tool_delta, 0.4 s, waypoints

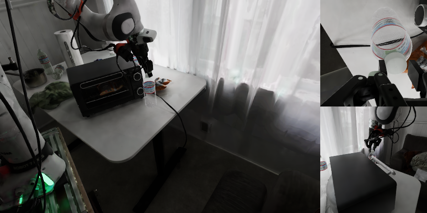R -88 429 813, 17 98 9, -50 1 87, 34. Camera 627, -4 62 78, 100 7 0

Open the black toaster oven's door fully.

R498501506500499501521
